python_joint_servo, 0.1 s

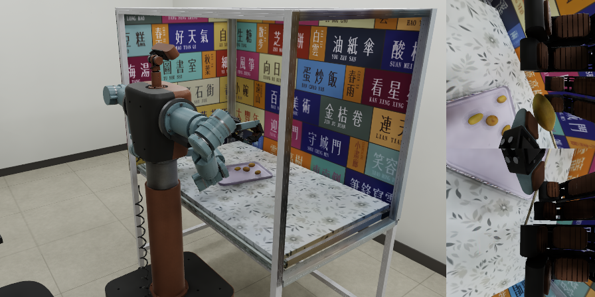R joints 125 -121 20 60 -67 -79 -117, 461 -59 216, 11 -19 -98, -87 45 -18, 3, tips -66 -83 96, -68 -96 101, -42 -97 92, -14 -82 62, 5 -92 53. L joints -86 -104 -82 89 -133 -34 -20, 513 127 203, 50 -7 -86, 86 -7 50, 25, tips -72 80 102, -71 113 107, -50 126 108, -12 83 62, 8 92 53. Camera -723 -1440 851, 56 76 -34, 81 -59 0
right.servo_j([2.175, -2.103, 0.352, 1.047, -1.173, -1.381, -2.049])
right.gripper.move(0.003)
right.move_thumb(-0.066, -0.083, 0.096)
right.move_index(-0.068, -0.096, 0.101)
right.move_middle(-0.042, -0.097, 0.092)
right.move_ring(-0.014, -0.082, 0.062)
right.move_little(0.005, -0.092, 0.053)
left.servo_j([-1.498, -1.822, -1.428, 1.546, -2.314, -0.587, -0.348])
left.gripper.move(0.025)
left.move_thumb(-0.072, 0.080, 0.102)
left.move_index(-0.071, 0.113, 0.107)
left.move_middle(-0.050, 0.126, 0.108)
left.move_ring(-0.012, 0.083, 0.062)
left.move_little(0.008, 0.092, 0.053)

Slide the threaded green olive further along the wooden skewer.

right.gripper.move(0.001)
right.move_thumb(-0.066, -0.082, 0.096)
right.move_index(-0.068, -0.097, 0.102)
right.move_ring(-0.014, -0.081, 0.062)
left.servo_j([-1.495, -1.814, -1.419, 1.565, -2.307, -0.572, -0.366])
left.gripper.move(0.028)
left.move_thumb(-0.072, 0.081, 0.102)
left.move_index(-0.071, 0.112, 0.107)
left.move_ring(-0.012, 0.082, 0.061)
